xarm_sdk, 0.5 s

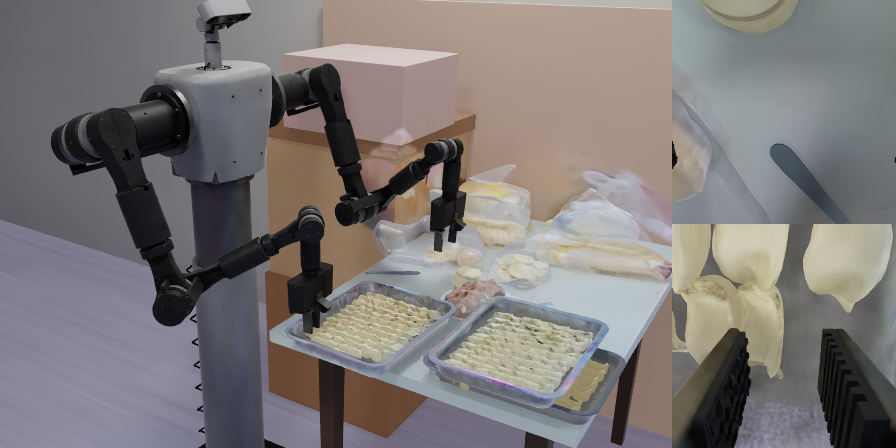R 367 -98 50, 0 1 -100, 4 -100 -1, 25. L 473 420 122, -3 -1 -100, -3 -100 1, 80. Camera 1325 -1425 912, -52 78 -34, 83 56 0
right.set_servo_cartesian([366.6, -98.4, 50.0, -179.5, 0.2, 2.3])
right.set_gripper_position(267)
left.set_servo_cartesian([473.4, 420.0, 122.3, 179.4, 2.0, -1.5])
left.set_gripper_position(850)

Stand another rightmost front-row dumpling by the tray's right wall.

right.set_servo_cartesian([371.2, -97.1, 39.2, -179.8, 0.0, 2.6])
right.set_gripper_position(265)
